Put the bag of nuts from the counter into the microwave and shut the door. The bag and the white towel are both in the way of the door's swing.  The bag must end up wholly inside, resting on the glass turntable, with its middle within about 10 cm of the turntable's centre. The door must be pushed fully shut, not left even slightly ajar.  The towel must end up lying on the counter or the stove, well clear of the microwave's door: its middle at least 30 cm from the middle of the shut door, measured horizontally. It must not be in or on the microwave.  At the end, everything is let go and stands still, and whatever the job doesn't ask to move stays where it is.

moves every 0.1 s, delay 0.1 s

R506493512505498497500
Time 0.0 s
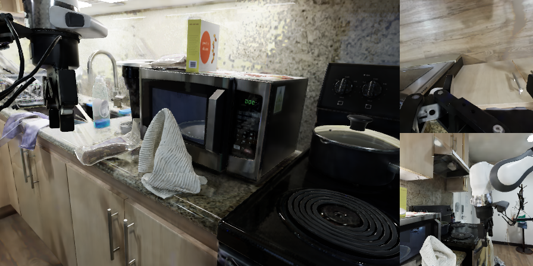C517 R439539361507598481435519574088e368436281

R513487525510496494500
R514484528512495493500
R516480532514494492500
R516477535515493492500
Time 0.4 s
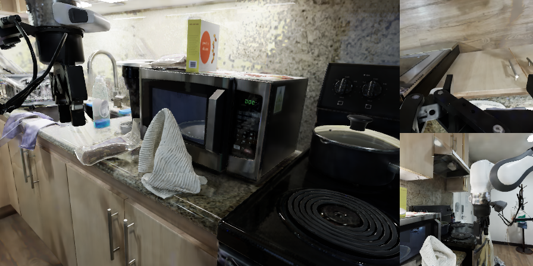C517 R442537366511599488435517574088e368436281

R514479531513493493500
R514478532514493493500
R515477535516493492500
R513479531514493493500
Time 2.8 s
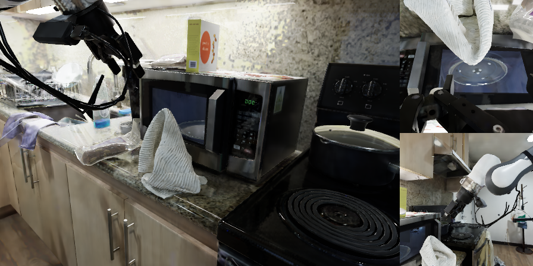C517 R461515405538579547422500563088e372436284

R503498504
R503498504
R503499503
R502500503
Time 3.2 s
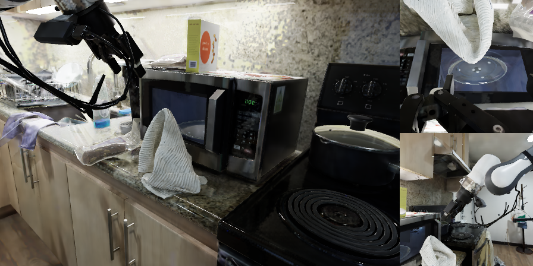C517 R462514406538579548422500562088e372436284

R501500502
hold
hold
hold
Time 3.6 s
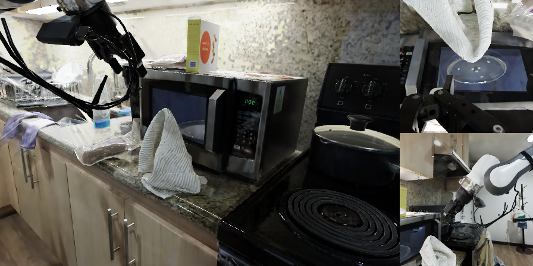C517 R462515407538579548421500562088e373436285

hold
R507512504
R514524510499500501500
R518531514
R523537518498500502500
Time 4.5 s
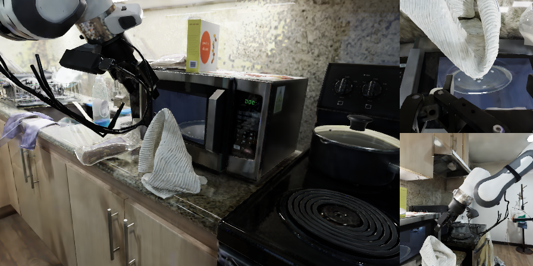C517 R469529412535581547421498562088e383439295

R524532518
R522529517
R518524516
R514519514
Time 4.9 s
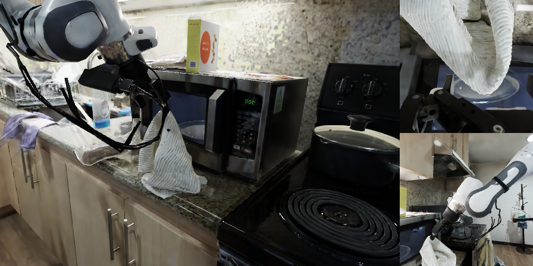C517 R475539417535582546421500561088e391444302

R509512510
R507509508
R506507507
R505506506
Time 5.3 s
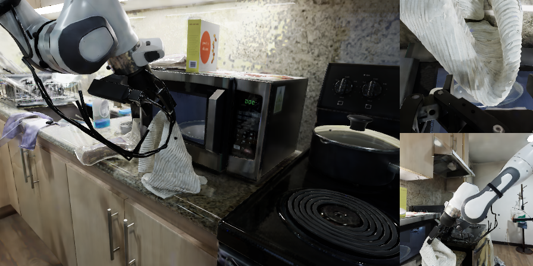C517 R478544419534582546420500560088e394446306

R505507506
R505507506
R505508506
R505507505
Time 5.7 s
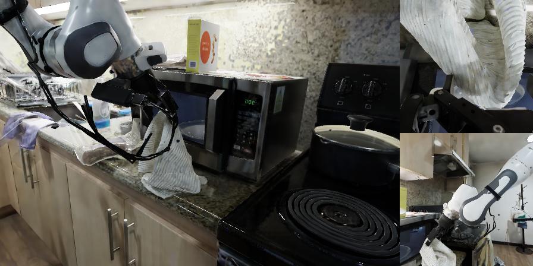C517 R479546421535582546420500560088e396448308

R504504504
R503502503
R502500502500503500460
R501499501500503500460
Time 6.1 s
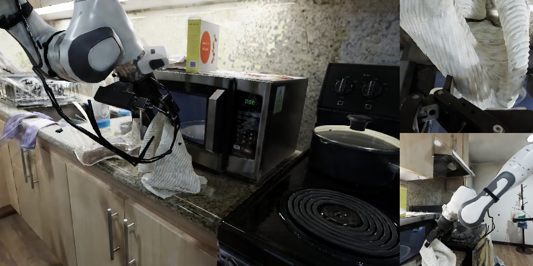C517 R480548422535582546420501560086e397449309

R501499500500502501460
R500499500500502501460
R500500499500502501460
R500501499500502501460
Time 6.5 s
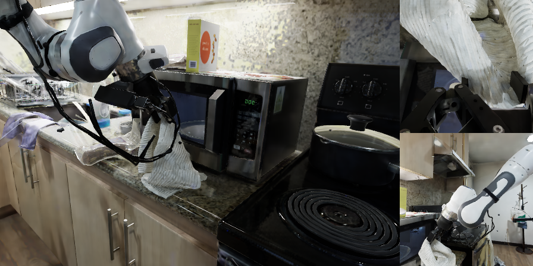C517 R480547423535582545420501560051e397449309

R500501498500502501460
R500501498500501501460
R500501499500500501460
hold
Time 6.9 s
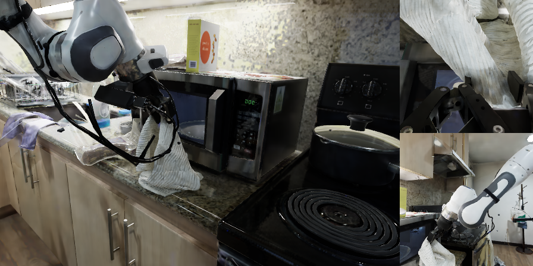C517 R480547423536582545421500562048e397449309

hold
hold
hold
hold
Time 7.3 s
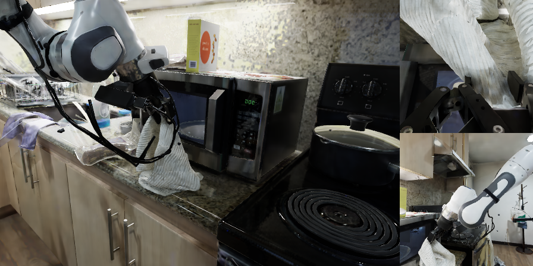C517 R480548422535582545422500562048e398449309

hold
hold
hold
hold
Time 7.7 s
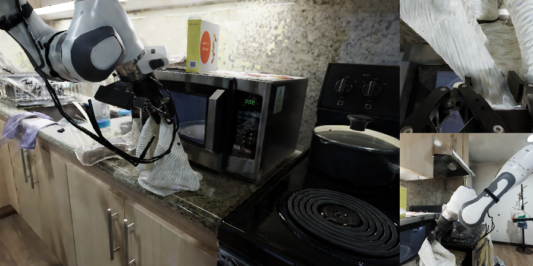C517 R480548422535582545421500562048e398449309

hold
hold
hold
hold
hold
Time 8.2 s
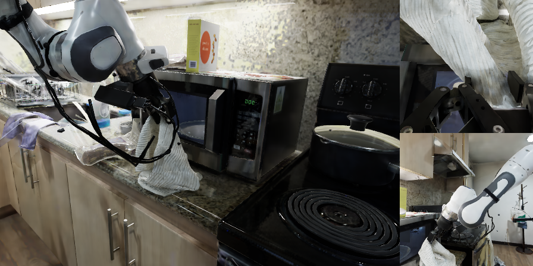C517 R480548422535582545421500561048e398449309

R497477498
R494453497
R490432495
R487418493
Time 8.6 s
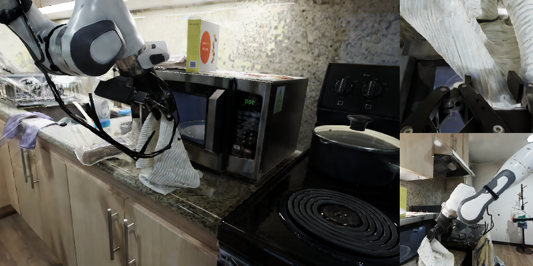C517 R480543423534582545421499561048e396448307

R479417495
R473422499
R467444508500499499490
R464463517
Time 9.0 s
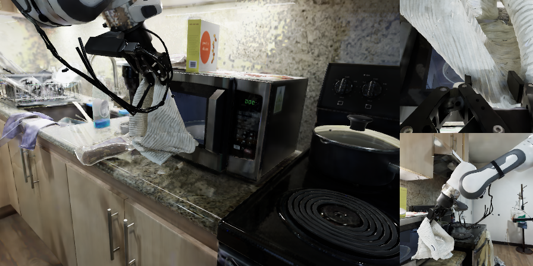C517 R474519424534582546420500560048e388442301

R463478523501500500490
R475489517
R477494518
R477496520500502498490
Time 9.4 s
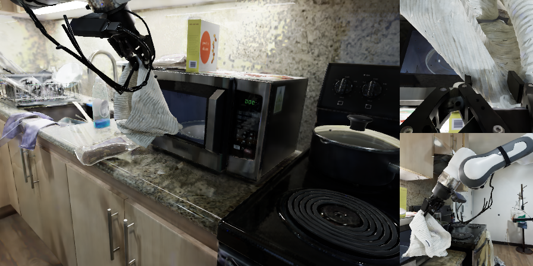C517 R463511430532582548418499557048e384441300

R472496525500501498490
R478497522
R478497524
R477497526501502499490
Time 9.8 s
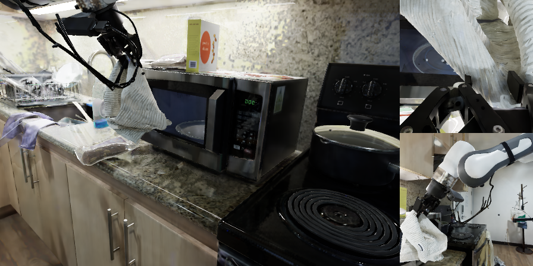C517 R453511437531582548417500555048e383441301

R473497530501501499490
R479497525
R478497526502501498490
R478497527
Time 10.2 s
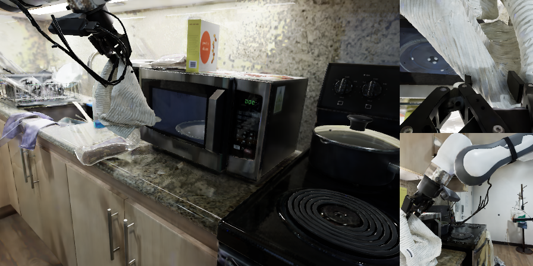C517 R445511444530582549416499554048e383442304

R473497530501501498490
R479498525
R478497527
R477497529502502498490
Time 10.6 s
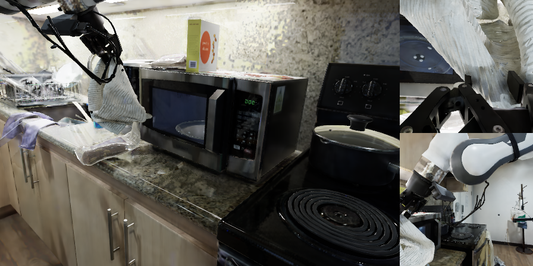C517 R436511451529582550414499552048e383444307

R473496532502501498490
R479497526
R478497528
R477497529502502498490
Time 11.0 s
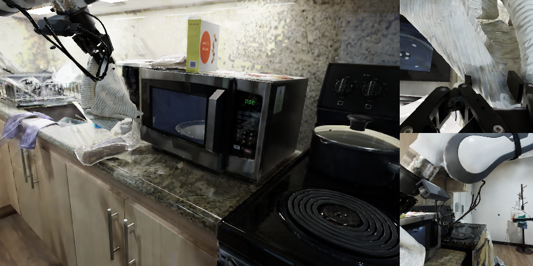C517 R427510458529581551413499550048e383446311

R472497533502501498490
R478497528
R477497529
R477497531502501498490
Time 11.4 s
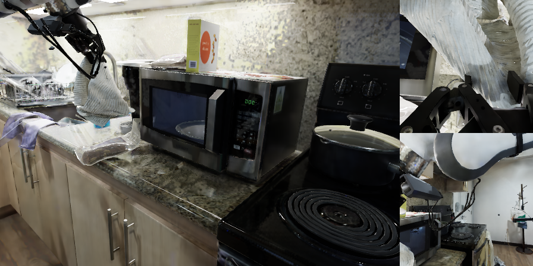C517 R418510466528581551412499548048e382448316

R473497534
R479497528
R477497530502501498490
R476497532502501498490
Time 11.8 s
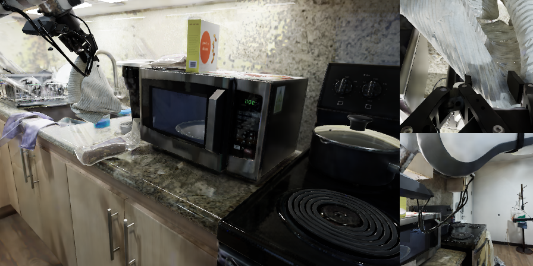C517 R410510472527581552411499546048e382451321

R472496535502501498490
R479497530503502498490
R478500532503502498490
R477503533502502498490
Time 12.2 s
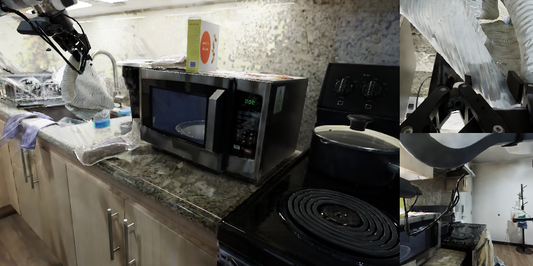C517 R400510480525581553410499544048e380455327

R473504537502502498490
R480503531502502498490
R484513531502503498490
R488522530502504498490
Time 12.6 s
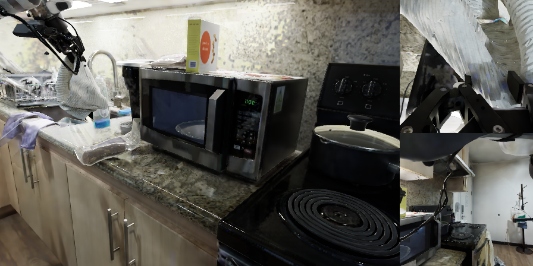C517 R391512487524581553409499542048e378462334

R489530531502505498490
R493523526502505498490
R498527522502506498490
R502531519502506497490
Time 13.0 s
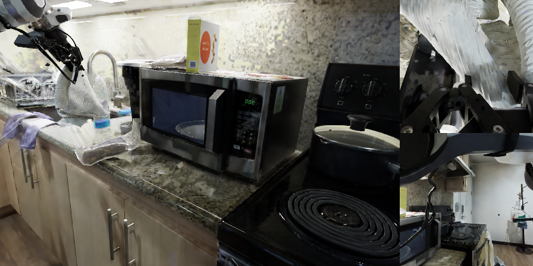C517 R387521493523582552410499543048e377469340

R505536517501507497490
R505528515502506497490
R504529515502506497490
R504527514503505497490
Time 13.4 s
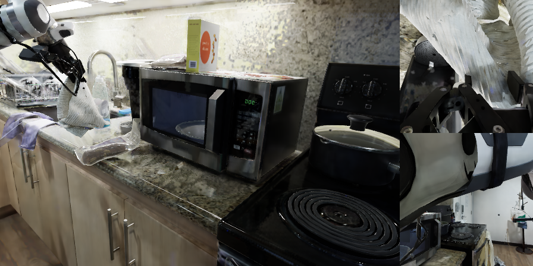C517 R387532496524584549411499546048e376476345

R504525513503505497490
R504523513503505497490
R503515512504504497490
R503511511504503496490
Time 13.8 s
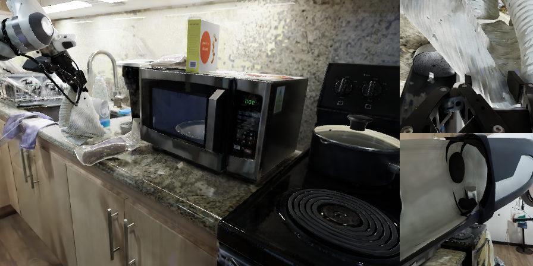C517 R387541497525585547412499548047e376481348

R502509510505503496490
R502507509505503496490
R502507508505503496490
R502507508504503497490
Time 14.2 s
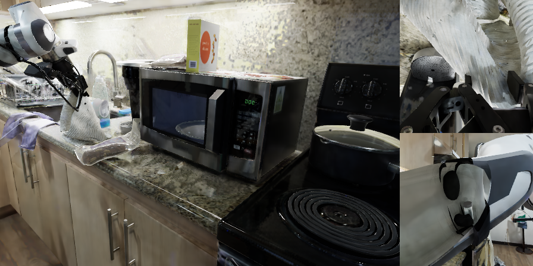C517 R387545498525585547412499548047e376483349

R502506507504503497490
R502507507504503497490
R502506507504503497490
R502504506504503497490
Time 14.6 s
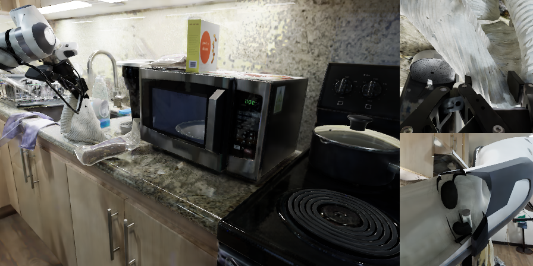C517 R387547498525585547412499548047e376484349

R502502506504503496490
R501500506504503496490
R501500506504502497490
R501499506504502497530
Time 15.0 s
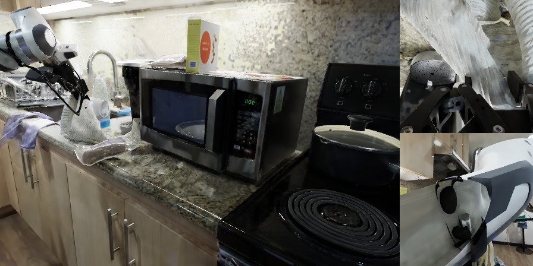C517 R388548499526584547412500548048e376485349

R501500505504502497530
R501500503503502498530
R501500501501501499522
R501499499500501500512
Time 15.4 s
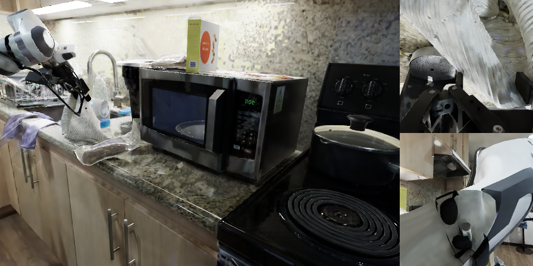C517 R388548500529582549413500550070e375485350

R502499499
R501499499
hold
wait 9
R493481487500500500511
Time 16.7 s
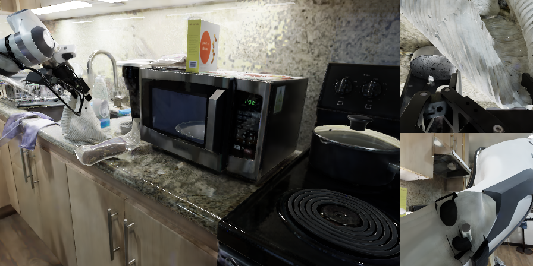C517 R388548500529582550414500550077e375484350

R487462475500500500511
R488458462499503503508
R491462450499506505500
R496473444498508507500
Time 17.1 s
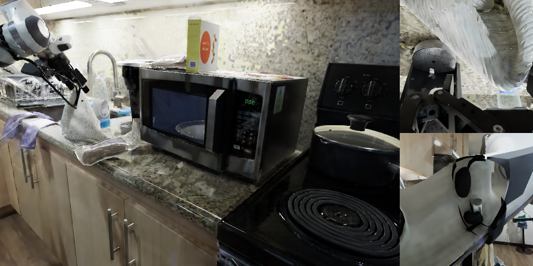C517 R386540499529581551414499551088e374480347

R503489438497511509500
R508499436498514512500
R509505441498513512500
R509506442499514513500
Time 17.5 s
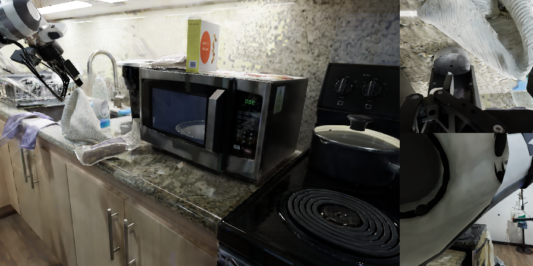C517 R388532484529584546422493562088e375464336

R509505442500514513500
R507504446501513512500
R507503445501514513500
R507503444501515513500
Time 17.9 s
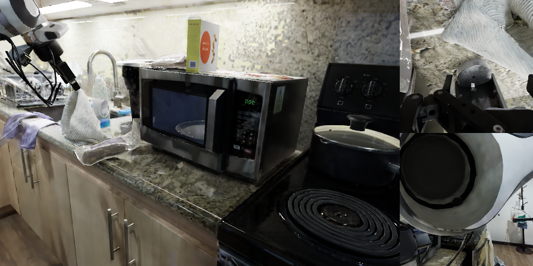C517 R393533471527587542433486573088e377455327

R506502448501514512500
R506501448502514512500
R507501447502515513500
R506501450502514512500
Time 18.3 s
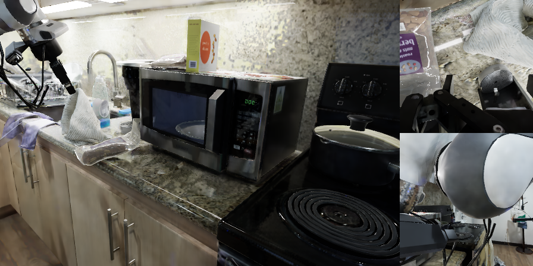C517 R397534458523590538447479582088e377448318

R508503450502515512500
R510505450502516513500
R507506458502514511500
R511510459503516511500
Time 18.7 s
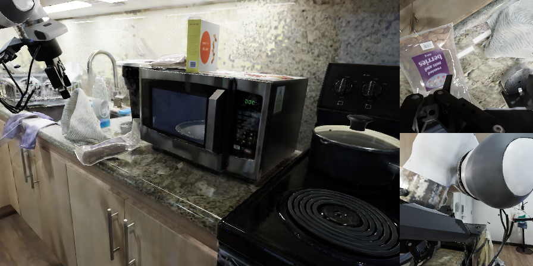C517 R402535445518592534463474589088e376444310

R513514460503518512500
R510513468503515509500
R513518471503516509500
R515522473503518510500
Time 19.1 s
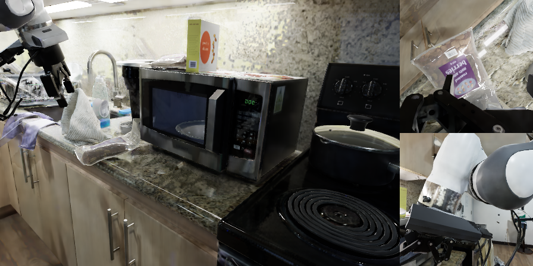C517 R406539435515594532481471594088e376441304

R512519479503515509500
R514522481503515508500
R514522483503515508500
R513522485502515508500
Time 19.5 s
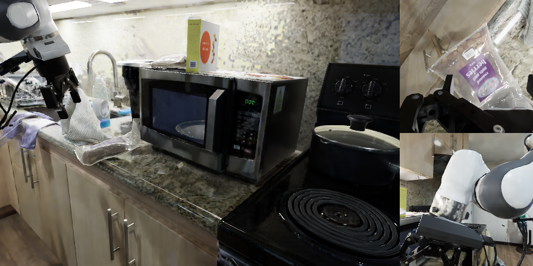C517 R412546428512595530498470595088e377441303

R509516490502511506500
R508515494502510505500
R506514497503509505500
R506514497503509505500
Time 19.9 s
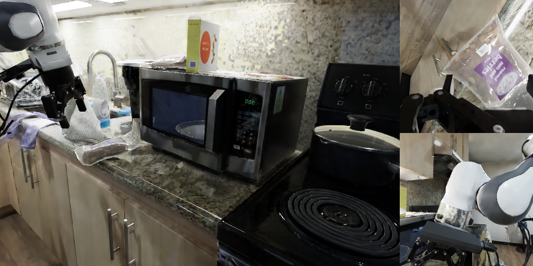C517 R415551424511595529511470595088e378441303

R506513498503508504500
R506512498502507503500
R505510499502506503500
R504509500502505503500
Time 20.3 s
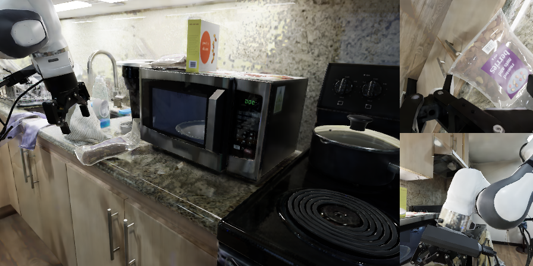C517 R417554422510595528519470594088e379441304

R504509500503505503500
R504509500503505503500
R503507501503504502500
R501505502502502502500
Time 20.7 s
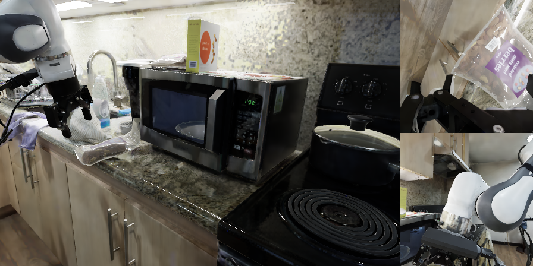C517 R419556421509596528523471593088e380442304

R500503503
R499502503
R500501503
R500501503
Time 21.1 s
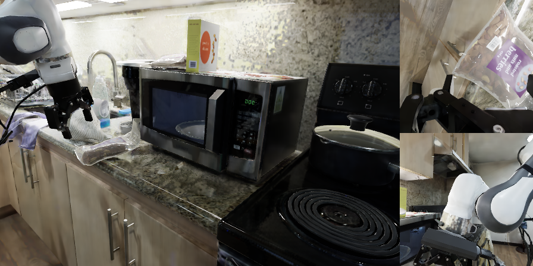C517 R419557421508596528525471592088e380442304

R500501503
R500502502
hold
hold
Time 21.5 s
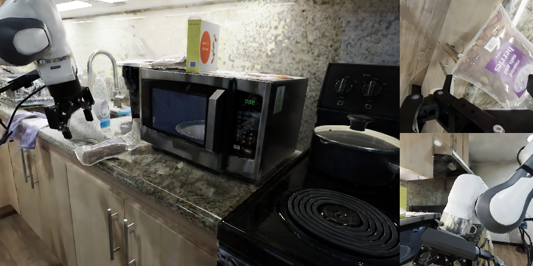C517 R419557422508595529526470592088e380442305

hold
hold
hold
R497509504507500497500
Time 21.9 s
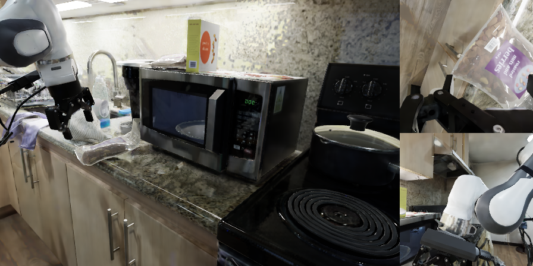C517 R419557422508595530525469592088e380442305

R493519509515501495500
R489530510520501494500
R485536510522501494500
R484537512522502494500
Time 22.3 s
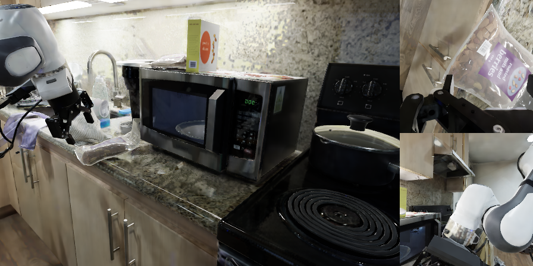C517 R419562425513589544523454586088e381444308

R485536514522503494500
R491531517519509495500
R498526519515514496500
R505521522512520497500
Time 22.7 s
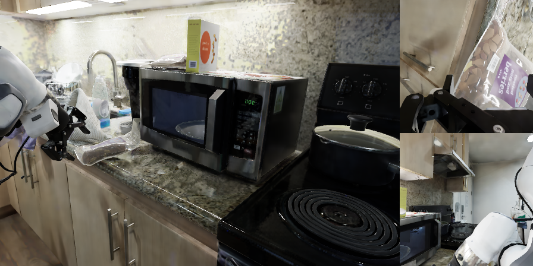C517 R416572427521576562523435572088e379450320

R508515525511521496500
R506508524508515497500
R507507525506513497500
R510506523505512497500
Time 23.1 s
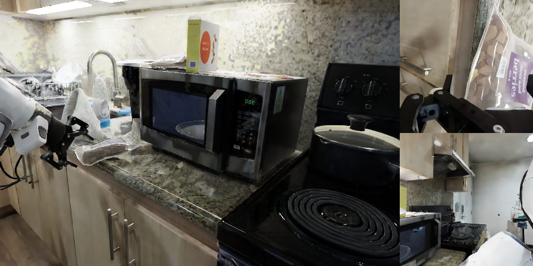C517 R418577430536569563534428560088e370458331

R512504522505512497500
R506503520504508497500
R503503520503506498500
R503502519503505498500
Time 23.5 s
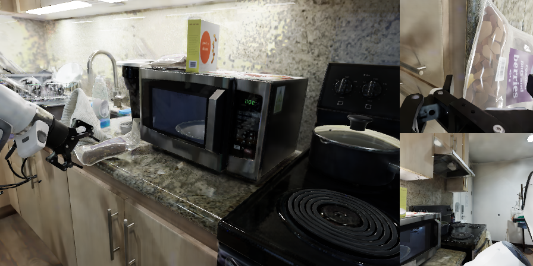C517 R421579433545566560539425553088e364463336

R504501519503506498500e472519512
R504501519503506498500e469520512
R502503519502506499500
R498502519503504501500
